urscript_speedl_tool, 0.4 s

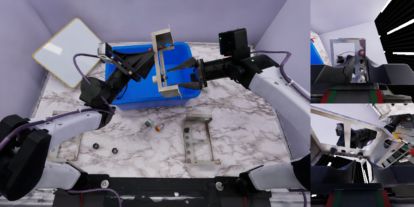R 59 399 294, -96 26 -6, 20 55 -81, 40. L -12 383 362, 62 -42 66, -25 -90 -35, 37. Camera 715, 1 89 47, 100 -1 0

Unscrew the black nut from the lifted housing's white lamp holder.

speedl(in_tool([0.000, -0.001, 0.029, 0.00, 0.00, -0.01]), a=5) # right
rq_move(142) # right
speedl(in_tool([0.000, 0.000, 0.000, 0.00, 0.00, 0.00]), a=5) # left
rq_move(255) # left
